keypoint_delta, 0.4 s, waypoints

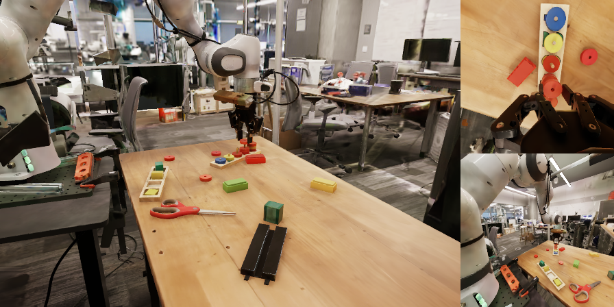R 51 323 1059, -1 100 1, -76 -2 65, 36. Camera 389, 0 34 94, 100 0 0

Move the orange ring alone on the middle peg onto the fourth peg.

R501505502492500507510500492
